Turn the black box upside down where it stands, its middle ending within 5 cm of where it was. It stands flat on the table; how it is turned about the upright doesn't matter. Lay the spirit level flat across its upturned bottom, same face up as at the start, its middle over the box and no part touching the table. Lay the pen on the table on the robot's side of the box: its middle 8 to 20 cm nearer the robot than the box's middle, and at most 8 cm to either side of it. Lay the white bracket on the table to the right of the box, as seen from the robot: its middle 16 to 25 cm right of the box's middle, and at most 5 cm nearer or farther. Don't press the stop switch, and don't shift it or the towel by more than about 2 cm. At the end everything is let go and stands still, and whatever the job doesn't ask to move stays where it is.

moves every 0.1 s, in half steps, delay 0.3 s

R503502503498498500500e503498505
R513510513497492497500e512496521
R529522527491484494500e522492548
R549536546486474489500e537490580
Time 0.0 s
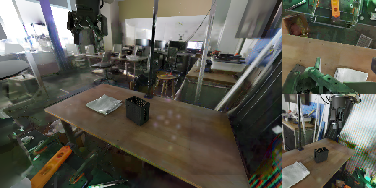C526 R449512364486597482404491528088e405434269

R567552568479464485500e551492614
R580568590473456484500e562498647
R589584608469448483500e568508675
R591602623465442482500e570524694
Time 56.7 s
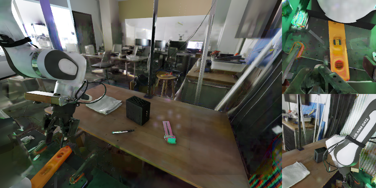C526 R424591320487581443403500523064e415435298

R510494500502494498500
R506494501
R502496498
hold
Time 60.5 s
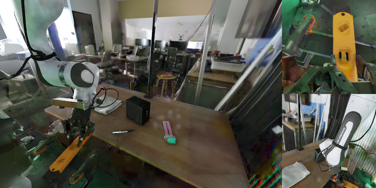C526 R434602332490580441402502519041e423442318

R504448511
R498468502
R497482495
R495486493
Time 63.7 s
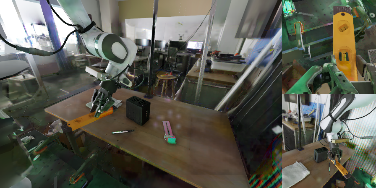C526 R451577352454580461432497573041e428440309

R565486558492556500490
R569490560492556500490
R576500564492554500490
R579510567489550502490
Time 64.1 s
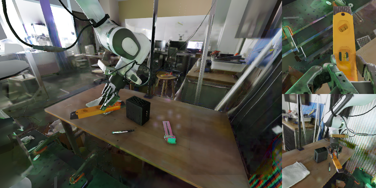C526 R457572359445580475455496589041e431440309

R583516570489548502490
R585520570489548502490
R587522571489548502490
R587522571491548502490
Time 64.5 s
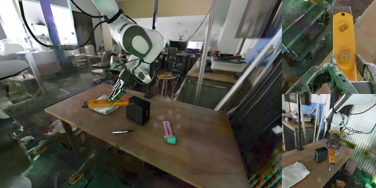C526 R466569368440579491480496598041e435442311

R587522569491548502490
R587522569491548502490
R589524569491548502490
R591526569492550500490
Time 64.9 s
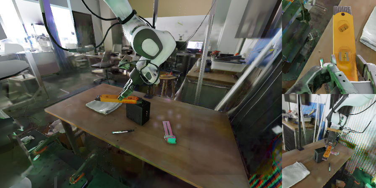C526 R476569378439579506504496600041e440446315

R591530569490548500490
R591534569490548498490
R582550565490540498490
R572566561492532498490
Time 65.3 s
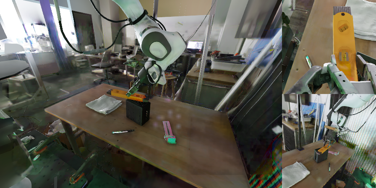C526 R486569388440577520528497596041e444450318

R554576543492520500490
R541580530492512500490
R531574517492508500490
R526564512492506498490
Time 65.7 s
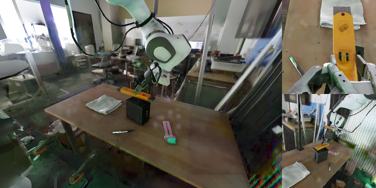C526 R495571397445577531545497589041e448454321

R522552511494504499490
R521546509495504497490
R519538508495504497526
R519534506497502497526
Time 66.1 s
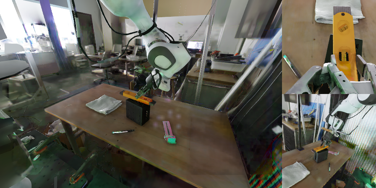C526 R497578399445577531548499588041e451458325

R517530506497502497526
R517528506497502497519
R518504504497502497509
R516478502
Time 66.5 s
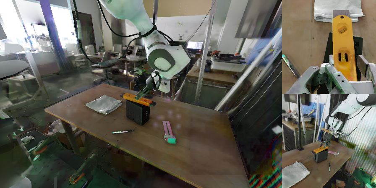C526 R497580399445578531548499588052e451459326

R517454498
R515434489494502501500
R513420476494502501500
R516416465492500500500
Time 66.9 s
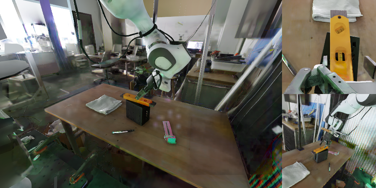C526 R499579400446578532548498588067e451459325

R517418459490500500500
R516422456490500500500
R510450463490500500500
R507476471490500500500
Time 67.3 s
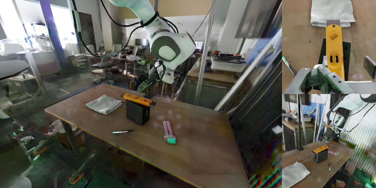C526 R501567400446577534549496587067e450455322

R501500476488498499500
R498512479488498499500
R498514481488498499500
R500514482488498499500
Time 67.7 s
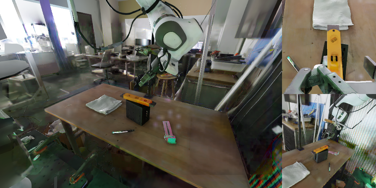C526 R503557398446577534549496587067e448452318

R499512485490500500500
R500510492494500501500
R501506496
R502506500
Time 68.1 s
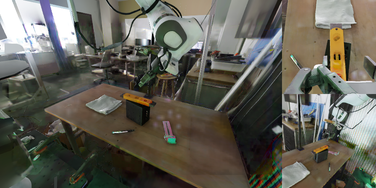C526 R503558396446578532549498587067e448452318

R502504500
hold
hold
R503498503
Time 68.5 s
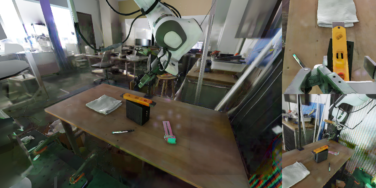C526 R503559395446579530549500587067e448452319

R503498503
R503498503
hold
hold
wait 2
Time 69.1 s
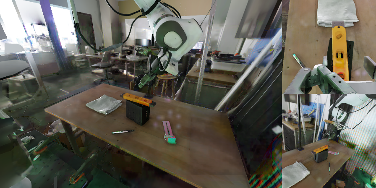C526 R503559395446579530549500587067e448452319

hold
hold
hold
hold
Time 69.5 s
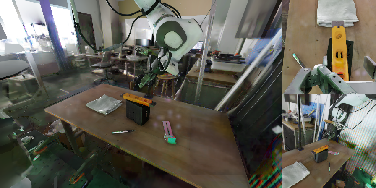C526 R503559395446579530549500587067e448452319

hold
hold
hold
hold
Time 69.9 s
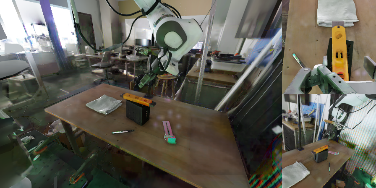C526 R503559395446579530549500587067e448452319

hold
hold
hold
hold
